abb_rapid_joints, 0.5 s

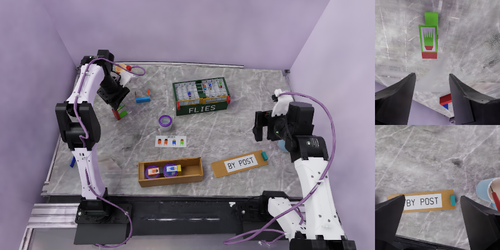R joints -2 50 56 -47 -9 -7, 251 -289 240, 75 14 -64, 18 -98 0, 84. L joints 0 124 115 -73 5 43, 433 314 124, 14 -10 -99, -69 -73 -3, 50. Camera -164 16 965, 51 -3 -86, -1 -100 2
T_ROB_R: MoveAbsJ [-2.5,50.1,56.3,-47.1,-9.4,-7.3], vmax, fine, tool0;
T_ROB_R: g_MoveTo 84.4;
T_ROB_L: MoveAbsJ [-0.2,124.2,115.4,-73.1,5.3,42.6], vmax, fine, tool0;
T_ROB_L: g_MoveTo 49.9;

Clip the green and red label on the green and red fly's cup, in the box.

T_ROB_L: MoveAbsJ [0.7,128.6,122.2,-76.8,6.8,42.6], vmax, fine, tool0;
